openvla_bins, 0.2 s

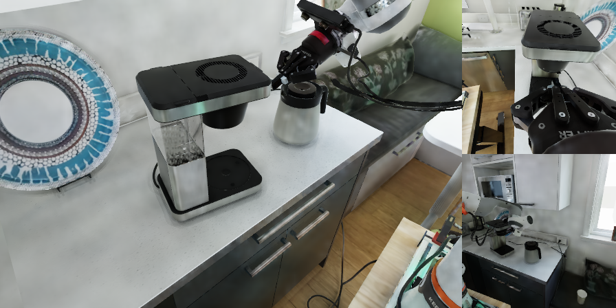R 109 -173 728, -77 64 1, -49 -59 64, 1. Camera 810, 0 -76 -64

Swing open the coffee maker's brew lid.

126 125 126 128 128 128 1
